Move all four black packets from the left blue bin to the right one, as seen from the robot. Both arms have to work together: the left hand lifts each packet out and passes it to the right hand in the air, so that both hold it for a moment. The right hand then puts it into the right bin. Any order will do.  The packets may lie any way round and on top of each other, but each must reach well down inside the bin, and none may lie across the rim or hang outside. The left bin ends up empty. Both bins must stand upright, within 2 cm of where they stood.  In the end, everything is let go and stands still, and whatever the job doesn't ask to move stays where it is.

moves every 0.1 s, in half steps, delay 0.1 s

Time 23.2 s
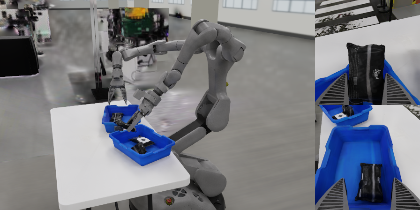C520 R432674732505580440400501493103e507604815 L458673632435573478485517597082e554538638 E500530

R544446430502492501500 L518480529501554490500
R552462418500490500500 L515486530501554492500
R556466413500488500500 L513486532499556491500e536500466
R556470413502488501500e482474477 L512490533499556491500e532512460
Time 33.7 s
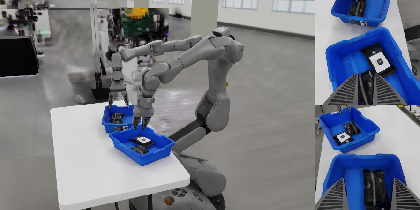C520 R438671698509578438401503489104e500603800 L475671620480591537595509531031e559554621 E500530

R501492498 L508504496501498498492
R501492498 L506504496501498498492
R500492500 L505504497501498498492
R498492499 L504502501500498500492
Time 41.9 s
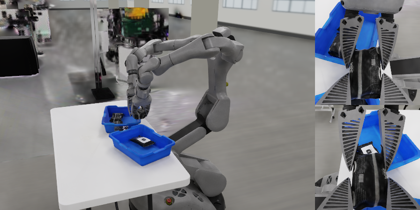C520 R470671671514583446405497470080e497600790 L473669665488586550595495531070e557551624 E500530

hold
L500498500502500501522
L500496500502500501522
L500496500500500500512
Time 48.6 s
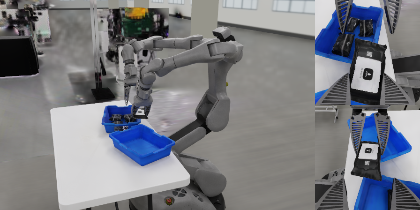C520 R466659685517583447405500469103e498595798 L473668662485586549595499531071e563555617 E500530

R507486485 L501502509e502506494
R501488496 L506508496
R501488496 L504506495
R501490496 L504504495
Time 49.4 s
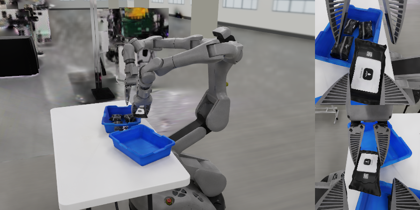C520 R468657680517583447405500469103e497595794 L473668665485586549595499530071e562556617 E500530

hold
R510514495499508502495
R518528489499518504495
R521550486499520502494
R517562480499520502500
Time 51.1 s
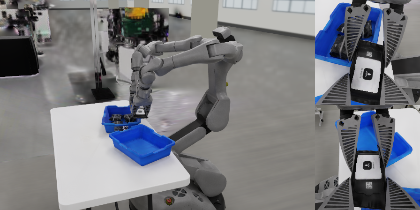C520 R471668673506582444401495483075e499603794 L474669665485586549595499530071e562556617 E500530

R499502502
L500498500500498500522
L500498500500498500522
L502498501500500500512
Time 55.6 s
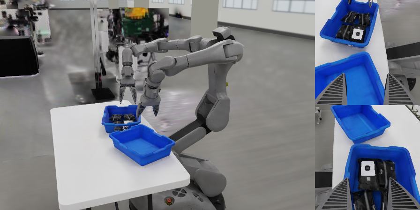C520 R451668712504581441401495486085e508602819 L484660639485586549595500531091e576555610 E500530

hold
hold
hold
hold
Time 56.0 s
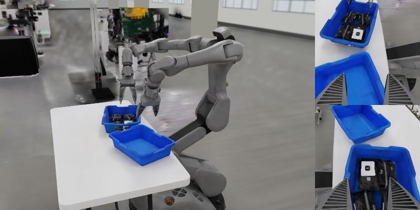C520 R451668712505581441401495486085e508602819 L484660639485586549595500531091e576555610 E500530

hold
hold
hold
hold
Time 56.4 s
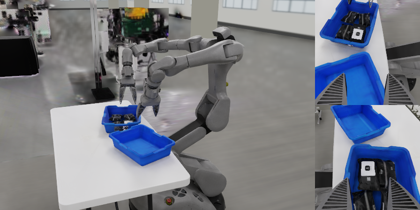C520 R451668712505581441401495486085e508602819 L484660639485586549595500531091e576555610 E500530

done
